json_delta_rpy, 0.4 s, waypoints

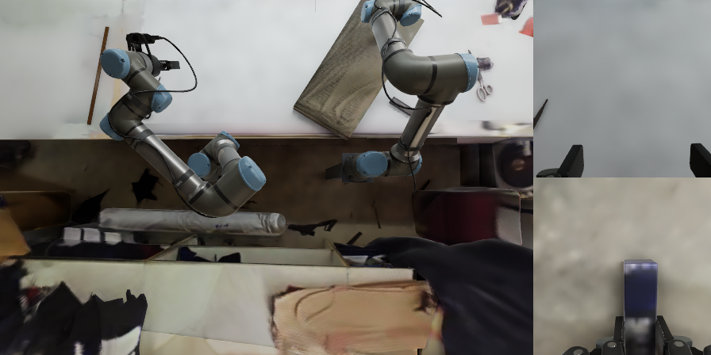R 708 -504 79, 0 0 -100, 18 -98 0, 26. L 379 457 424, 47 -1 -88, -1 -100 0, 87. Camera -101 -12 1283, 4 8 -100, 0 -100 -8

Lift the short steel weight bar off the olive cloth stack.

{"right": {"position": {"x": -0.1, "y": 0.0, "z": 51.2}, "rotation": {"roll": 0.0, "pitch": -0.1, "yaw": 0.0}, "grip": 0.00}}
